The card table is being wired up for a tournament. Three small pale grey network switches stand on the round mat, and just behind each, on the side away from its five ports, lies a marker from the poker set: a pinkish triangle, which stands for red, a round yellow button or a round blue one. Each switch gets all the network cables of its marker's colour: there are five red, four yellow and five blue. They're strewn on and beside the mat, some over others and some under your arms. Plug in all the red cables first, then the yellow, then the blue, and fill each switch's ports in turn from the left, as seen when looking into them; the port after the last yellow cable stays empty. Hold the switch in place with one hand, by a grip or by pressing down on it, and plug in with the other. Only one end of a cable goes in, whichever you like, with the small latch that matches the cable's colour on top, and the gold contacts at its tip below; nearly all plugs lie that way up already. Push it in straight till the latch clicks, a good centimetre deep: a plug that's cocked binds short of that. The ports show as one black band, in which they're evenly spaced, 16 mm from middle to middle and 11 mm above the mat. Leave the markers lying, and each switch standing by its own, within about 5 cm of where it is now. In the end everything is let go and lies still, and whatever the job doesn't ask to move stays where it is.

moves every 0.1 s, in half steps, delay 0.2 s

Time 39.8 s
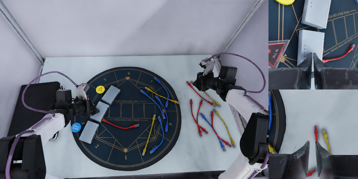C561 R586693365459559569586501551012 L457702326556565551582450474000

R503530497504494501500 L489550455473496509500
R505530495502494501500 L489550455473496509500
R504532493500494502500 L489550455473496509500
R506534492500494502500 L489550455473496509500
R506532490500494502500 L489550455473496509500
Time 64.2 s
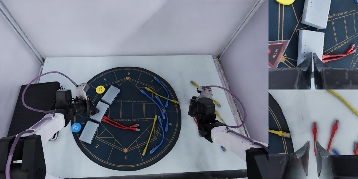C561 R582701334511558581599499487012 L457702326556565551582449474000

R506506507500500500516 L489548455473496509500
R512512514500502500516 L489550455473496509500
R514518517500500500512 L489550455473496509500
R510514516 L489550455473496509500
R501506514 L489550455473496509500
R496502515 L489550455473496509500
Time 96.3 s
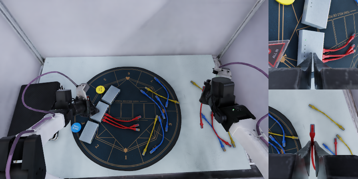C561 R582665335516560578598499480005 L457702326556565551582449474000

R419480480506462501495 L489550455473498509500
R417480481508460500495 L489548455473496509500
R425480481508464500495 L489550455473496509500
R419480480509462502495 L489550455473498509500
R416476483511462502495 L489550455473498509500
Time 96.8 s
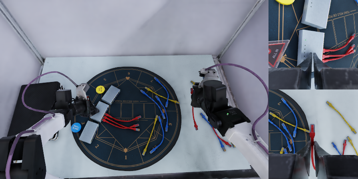C561 R567666331497561579600499504005 L457702326556565551582449474000

R425474487511466503495 L489550455473498509500
R416476485511462503495 L489550455473496509500
R415476488512460505495 L489550455473496509500
R421476490512464505495 L489550455473496509500
R413476490512462505495 L489550455473498509500
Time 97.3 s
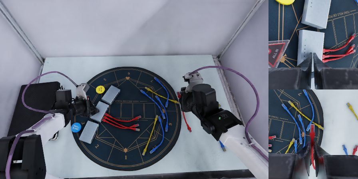C561 R553666327481562576597499525005 L457702326556565551582449474000

R409478491512460505495 L489550455473496509500
R417480495512464505495 L489550455473498509500
R409478497512460505495 L489550455473498509500
R403472499512460507495 L489548455473498509500
R410466501514464509495 L489550455473496509500
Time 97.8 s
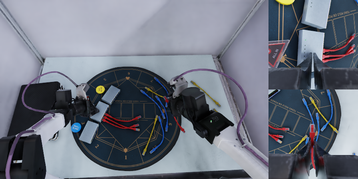C561 R540668323464563569589500546005 L457702326556565551582449474000

R402458501515460511495 L489550455473498509500
R398452502515458511495 L489550455473498509500
R406450504515462511495 L489550455473496509500
R399454500515460513495 L489550455473496509500
R398460496515458511495 L489550455473496509500
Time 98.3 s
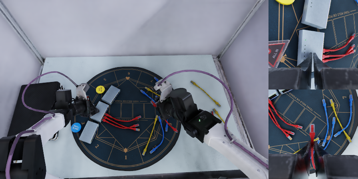C561 R527670320451564559578501563005 L457702326556565551582449474000

R407458498513462511495 L489550455473498509500
R399458498513458513495 L489550455473498509500
R396458494513456513495 L489550455473496509500
R406458496513462513495 L489550455473496509500
R402472495513458513495 L489550455473496509500
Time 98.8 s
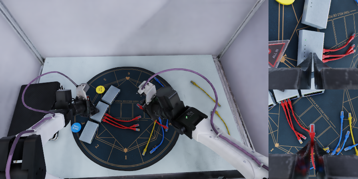C561 R511670317438564545560502580005 L457702326556565551582449474000

R402484495511456512495 L489550455473498509500
R419480499511464512495 L489550455473498509500
R427500505512474514495 L489550455473496509500
R436514507512484514495 L489550455473496509500
R434530516514490515495 L489550455473496509500
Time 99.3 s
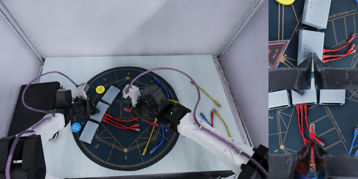C561 R498675315430564531543503590005 L457702326556565551582449474000

R446526513511492512495 L489550455473498509500
R451542512509494510495 L489548455473498509500
R456546515509496510495 L489550455473498509500
R455552519511498512495 L489550455473496509500
R460546514509498510495 L489550455473496509500
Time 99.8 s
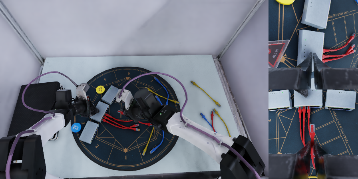C561 R491684316427562530539502592006 L457702326556565551582449474000

R460536514509500510495 L489550455473498509500
R459518518511500512495 L489550455473498509500
R460510520511500512494 L489550455473498509500
R463510519509502510494 L489550455473498509500
R465506519509502510494 L489550455473496509500
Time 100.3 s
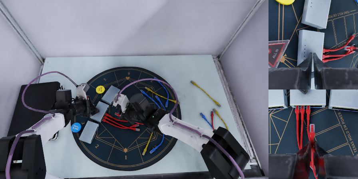C561 R487696317427562529538502593006 L457702326556565551582449474000

R467496518509502510494 L489550455473496509500
R467488518509502512494 L489550455473498509500
R465484519509502512494 L489550455473498509500
R465482519509502512494 L489550455473498509500
R465484519509502510494 L489550455473498509500
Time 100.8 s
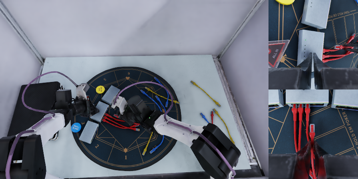C561 R485702318427562528538502593006 L457702326556565551582449474000

R465478519509502510494 L489550455473496509500
R468470520511502512495 L489550455473496509500
R470464520512502514494 L489550455473496509500
R472462519509502512494 L489550455473496509500
R471464517509502512494 L489550455473498509500
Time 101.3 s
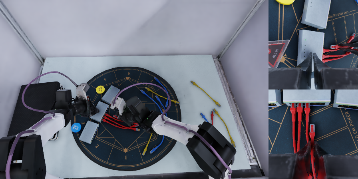C561 R484705318427563528538502593006 L457702326556565551582449474000

R473466517509502510494 L489550455473498509500
R475468514509502510494 L489550455473498509500
R482478511506502509494 L489550455473498509500
R491488506 L489548455473496509500
R499496504 L489550455473496509500
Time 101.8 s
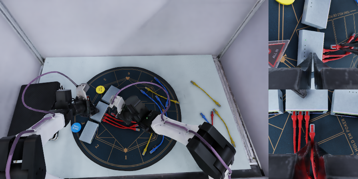C561 R481701320425558531538500593006 L457702326556565551582449474000

L489550455473498509500
L489550455473498509500
R504502499 L489550455473496509500
R504502499 L489550455473496509500
L489550455473498509500
R504502499 L489550455473498509500
L489550455473498509500
L489550455473496509500
L489550455473496509500
L489550455473498509500
L489550455473498509500
L489550455473498509500
L489550455473498509500
L489550455473496509500
L489548455473498509500
L489550455473498509500
R492508502 L489550455473498509500
R487514507 L489550455473496509500
R485516508 L489550455473498509500
R480518513 L489550455473498509500
R477512514 L489550455473498509500
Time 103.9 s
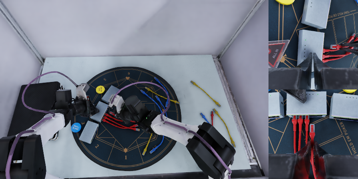C561 R480701320424558531539500592006 L457702326556565551582449474000

R473504517 L489550455473496509500
R473502517 L489550455473498509500
R476500512 L489550455473498509500
R481500507 L489548455473496509500
R484498504 L489550455473496509500
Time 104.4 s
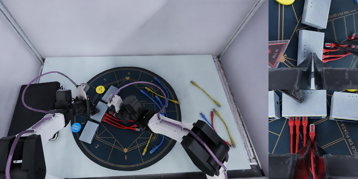C561 R478704322425558531539501592006 L457702326556565551582449474000

R484496504 L489550455473498509500
R484496504 L489550455473498509500
R484496504 L489550455473498509500
R483498504 L489550455473496509500
R483502504 L489550455473498509500
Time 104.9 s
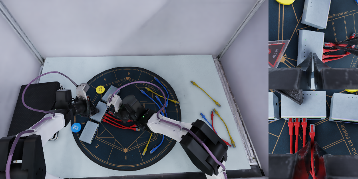C561 R478704323425558531539500592006 L457702326556565551582449474000

R489502505 L489550455473496509500
R495502503 L489550455473498509500
L489550455473498509500
L489550455473498509500
L489550455473498509500
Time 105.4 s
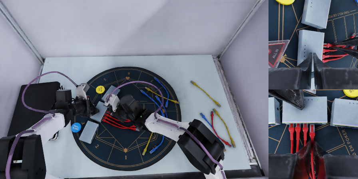C561 R475704323424557532539500592006 L457702326556565551582449474000

L489550455473496509500
L489548455473496509500
L489550455473498509500
L489550455473498509500
L489550455473496509500
R500502500 L489550455473496509500
R496504501 L489550455473496509500
R494504501 L489550455473498509500
R494504501 L489550455473498509500
R486492503502498501494 L489550455473498509500
R479484507503498503494 L489548455473496509500
R471476509506498507494 L489550455473498509500
R464470513509498510494 L489550455473498509500
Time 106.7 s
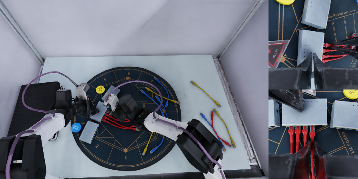C561 R474705324424557531538500592006 L457702326556565551582449474000

R471468509509498510494 L489550455473498509500
R477470508509498510494 L489550455473496509500
R481478507506498509494 L489550455473496509500
R485482506506498507494 L489550455473498509500
R489486505503498505494 L489550455473498509500
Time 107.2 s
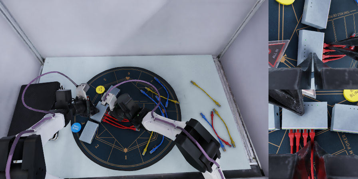C561 R472705325425558531538500592006 L457702326556565551582449474000

R492492502503498503494 L489550455473498509500
R496496501502500501494 L489550455473498509500
R500502500500500500494 L489550455473496509500
L489550455473498509500
L489550455473498509500
L489550455473498509500
L489550455473498509500
L489550455473496509500
L489550455473496509500
L489550455473498509500
L489550455473498509500
L489550455473496509500
L489550455473498509500
R502502500500500500514 L489550455473498509500
R502502500500500500506 L491550455473498509500
R505494497500500500505 L489550455473496509500
R511488495 L489550455473496509500
R515442492 L489550455473498509500
R519398491 L489550455473498509500
R541368490500506500500 L489550455473498509500
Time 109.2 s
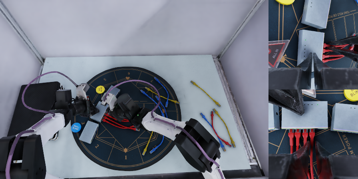C561 R472705324425558531538500592012 L457702326556565551582449474000

R558336494503512503500 L489550455473498509500
R549356498506510507500 L489550455473498509500
R569404498505518503500 L489548455473496509500
R594464496500526498500 L489550455473496509500
R617508490492532492500 L489550455473498509500
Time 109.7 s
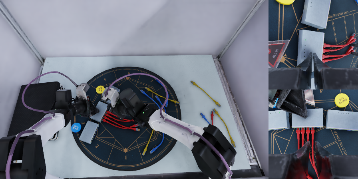C561 R476683324424554535541499591012 L457702326556565551582449474000

R624508493495534495500 L489550455473498509500
R616482503502536501500 L489550455473496509500
R610466504508536506500 L489550455473498509500
R576460508508526508500 L489550455473498509500
R576464506508526506500 L489550455473496509500
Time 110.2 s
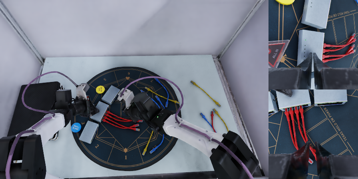C561 R495690321434562543556501583012 L457702326556565551582449474000

R582474507507528504500 L489550455473496509500
R602486498505532503500 L489550455473498509500
R582484501505526503500 L489550455473498509500
R581478503507528504500 L489550455473498509500
R583478505507528504500 L489550455473496509500
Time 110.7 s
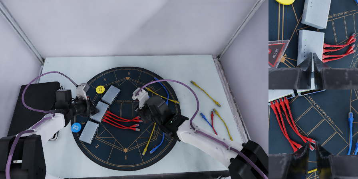C561 R509688321441561554568500574012 L457702326556565551582449474000

R602488498505532503500 L489550455473496509500
R584486500505526503500 L489550455473498509500
R584484500505526503500 L489550455473498509500
R585488496505528503500 L489550455473498509500
R603496492504532501500 L489550455473496509500
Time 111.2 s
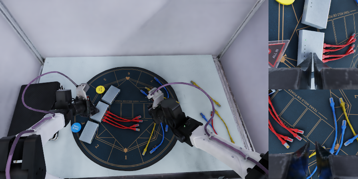C561 R524686322451559564579500561012 L457702326556565551582449474000

R583494494504526501500 L489550455473498509500
R583492496504526501500 L489550455473498509500
R585494496504526501500 L489550455473498509500
R605502491502532500500 L489550455473496509500
R584500492502526500500 L489550455473498509500
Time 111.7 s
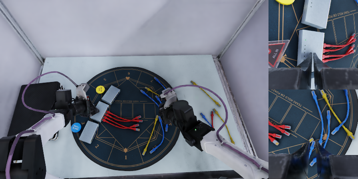C561 R538686321460559571587500549012 L457702326556565551582449474000

R582500491502526500500 L489550455473496509500
R587504485500526500500 L489548455473498509500
R605512483500530498500 L489550455473498509500
R585508484500526498500 L489550455473498509500
R582508482500524498500 L489550455473496509500
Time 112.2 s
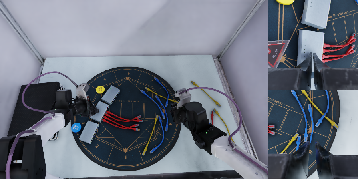C561 R554685322472557577594500534012 L457702326556565551582449474000

R586512479498524499500 L489550455473498509500
R602518478496530499500 L489550455473498509500
R581514478496524499500 L489550455473496509500
R575514478496522499500 L489550455473496509500
R580520474493522498500 L489550455473498509500
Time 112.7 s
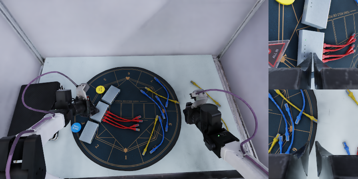C561 R570685323486555582599500517012 L457702326556565551582449474000

R598522470493528498500 L489550455473496509500
R578520473493522498500 L489550455473496509500
R572520472494520499500 L489550455473498509500
R573520472494520499500 L489550455473498509500
R592522472494524499500 L489550455473498509500
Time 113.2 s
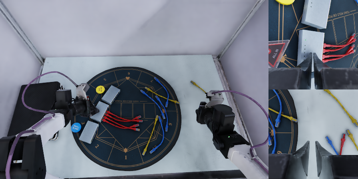C561 R583685322499555583600500502012 L457702326556565551582449474000

R572520472495520497500 L489550455473496509500
R566522474496518499500 L489550455473498509500
R562528475496518499500 L489550455473498509500
R572528476498522499500 L489550455473498509500
R559542480498518499500 L489550455473498509500
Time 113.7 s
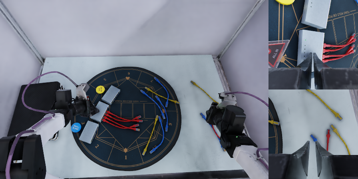C561 R598687320512557581599501485012 L457702326556565551582449474000

R531552484498508499500 L489550455473498509500
R513558487 L489550455473498509500
R510550489 L489550455473496509500
R510536491 L489550455473498509500
R509526494 L489550455473498509500
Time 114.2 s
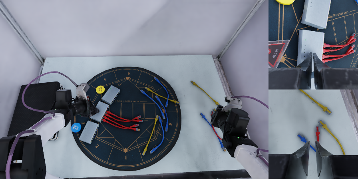C561 R605695318518559579597501477012 L457702326556565551582449474000

R506524492 L489550455473498509500
R506524492 L489550455473498509500
R505528488 L489550455473496509500
R505528488 L489550455473496509500
R503522487 L489550455473498509500
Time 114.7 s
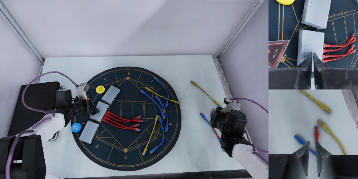C561 R606698319519557580597501476012 L457702326556565551582449474000

R501516487 L489550455473498509500
R501510487 L489550455473496509500
R501510485 L489550455473498509500
R500512484 L489550455473498509500
R500514484 L489550455473496509500
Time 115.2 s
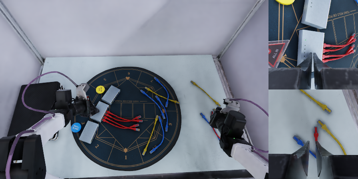C561 R606699320519557580597501476012 L457702326556565551582449474000

R501512485 L489550455473496509500
R502502493 L489550455473498509500
R502496500 L489550455473498509500
R500494502 L489550455473496509500
R500494502 L491550455473498509500
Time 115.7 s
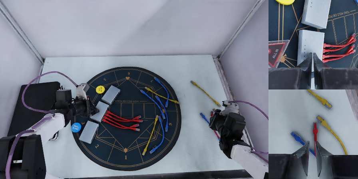C561 R606702317518558579597500478012 L457702326556565551582449474000

R500494500 L489550455473498509500
R500496500 L489550455473498509500
L489548455473498509500
L489550455473498509500
L489550455473496509500
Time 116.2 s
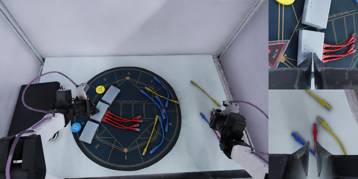C561 R606701318518557580598500478012 L457702326556565551582449474000

L489550455473496509500
R507510504500500500516 L489550455473498509500
R512516507500500500516 L489550455473498509500
R515522511500500500512 L489550455473498509500
R510524508 L489550455473496509500
R503524505 L489550455473498509500
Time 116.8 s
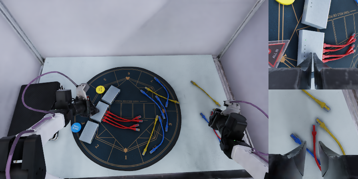C561 R608701318519556580597500477027 L457702326556565551582449474000

R499520504 L489550455473498509500
R499522502 L489550455473498509500
R500528500 L489550455473496509500
R500528500 L489550455473496509500
R500524502 L489550455473498509500
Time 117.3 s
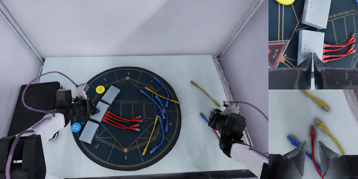C561 R608704319519557580597500477027 L457702326556565551582449474000

R500516502 L489550455473498509500
R500510502 L489550455473496509500
R500508502 L489550455473498509500
R500510500 L489550455473498509500
R500512498 L489550455473498509500
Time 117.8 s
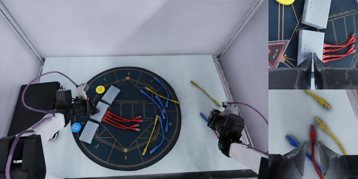C561 R609706319519556581597500478027 L457702326556565551582449474000

R500510498 L489550455473496509500
R500508498 L489550455473496509500
L489550455473496509500
L489550455473498509500
L489550455473498509500
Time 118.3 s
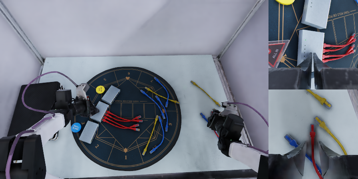C561 R609707319518557580598500478027 L457702326556565551582449474000

L489550455473498509500
L489550455473496509500
R500504498 L489550455473498509500
R500504498 L489550455473498509500
R500504498 L489550455473496509500
R500504498 L489550455473498509500
R500504498 L489550455473496509500
R500504498 L489550455473498509500
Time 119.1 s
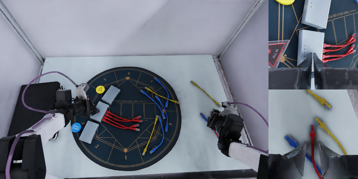C561 R609707320518556581598500478027 L457702326556565551582449474000

R499504496 L489550455473498509500
R499504496 L489550455473498509500
R499504496 L489550455473498509500
R499504496 L489550455473498509500
R499504496 L489550455473496509500
R499504496 L489550455473496509500
R499504496 L489550455473498509500
R499504496 L489550455473498509500
R499504496 L489550455473498509500
R499504496 L489550455473498509500
R500504498 L489550455473498509500
R500504498 L489550455473498509500
R500504498 L489550455473496509500
R500504498 L489550455473498509500
R500504498 L489550455473498509500
R500504498 L489550455473498509500
R500504498 L489550455473498509500
R499504496498500500472 L489550455473498509500
R499504496498500500472 L489550455473498509500
R497504497498500500482 L489550455473496509500
R495504497496498501495 L489550455473498509500
R495504497496498501495 L489550455473498509500
R497504497496500501495 L489550455473498509500
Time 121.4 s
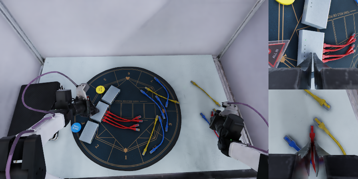C561 R609707320519556581597500478006 L457702326556565551582449474000

R497504497 L489548455473498509500
R495504497 L489548455473498509500
R495504497 L489550455473496509500
R497504497 L489550455473498509500
R497488497 L489550455473496509500
R497474497 L489550455473498509500
R495428497 L489550455473498509500
R498384500 L489550455473498509500
R500340510 L489550455473498509500
R503358522510500498495 L489550455473496509500
R500362516508500498495 L489550455473496509500
R497372505 L489550455473498509500
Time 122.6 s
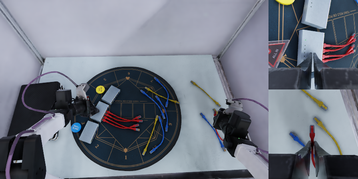C561 R609691319519558579597499478006 L457702326556565551582449474000

R497348505 L489550455473498509500
R499356513512500497495 L489550455473498509500
R476364510514492497495 L489548455473496509500
R451388502510484498495 L489550455473498509500
R422408502508474498495 L489550455473496509500
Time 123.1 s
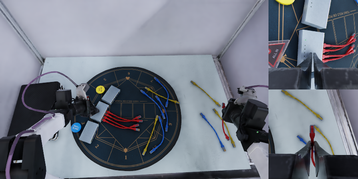C561 R609674319518560578597500478006 L457702326556565551582449474000

R408412510514466499495 L489550455473498509500
R414426508516468498495 L489550455473498509500
R414438510516468498495 L489550455473498509500
R411438515520466497495 L489550455473498509500
R410434520522466499495 L489550455473498509500
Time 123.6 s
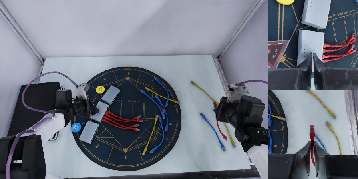C561 R595670317504565576600500494006 L457702326556565551582449474000

R406432521525464500495 L489550455473496509500
R406434519523464501495 L489550455473496509500
R406434521523466503495 L489550455473498509500
R402436521523466503495 L489550455473498509500
R401436524524466505495 L489550455473498509500
